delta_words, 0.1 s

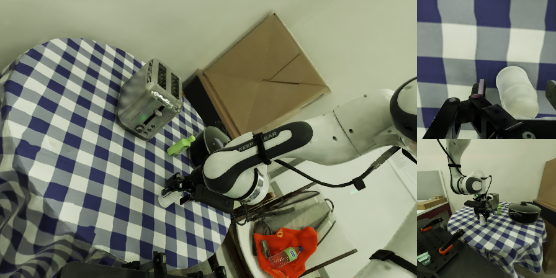R 434 561 545, 0 100 -1, -99 0 -16, 72. Camera 601, 47 44 77, 68 -73 0

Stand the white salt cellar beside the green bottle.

R left 2 down 14 away 7 tipaway 0 close 41
